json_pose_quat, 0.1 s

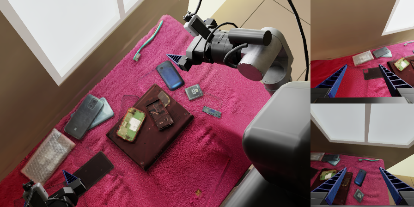R 443 -217 236, 82 13 -56, 15 -99 0, 103. L 443 322 229, 79 -22 -57, -26 -96 0, 103. Camera 169 193 1183, 20 -22 -95, -76 -65 -1
{"right": {"position": [0.443, -0.217, 0.236], "rotation": [0.035, -0.881, -0.067, -0.466], "gripper": 0.103}, "left": {"position": [0.443, 0.322, 0.229], "rotation": [0.063, 0.877, -0.118, 0.461], "gripper": 0.103}}

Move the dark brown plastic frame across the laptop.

{"right": {"position": [0.439, -0.211, 0.229], "rotation": [0.032, -0.897, -0.068, -0.436]}}
